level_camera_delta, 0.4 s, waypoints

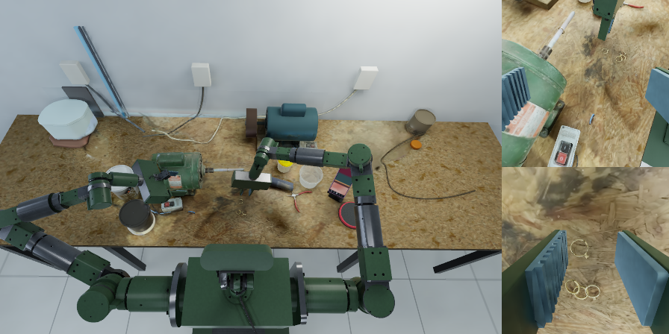R 0 1111 552, -20 98 2, 98 20 2, 33. L -248 911 487, 63 70 33, 46 0 -89, 86. Camera 1169, 2 85 52, 100 -2 0

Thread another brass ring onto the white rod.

R487516479519471482499 L500500500
